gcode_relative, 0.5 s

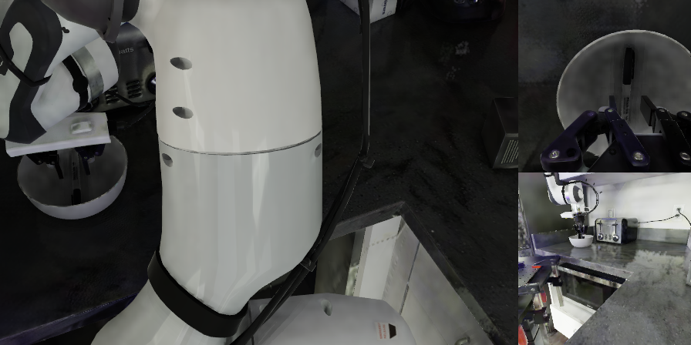R 321 471 59, 3 2 -100, -61 79 0, 37. Camera -216 -111 863, 60 29 -74, 43 -90 0

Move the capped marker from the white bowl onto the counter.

G91 G1 X0.8 Y0.4 Z-16.8 A0.0 B0.0 C0.0 S37.0
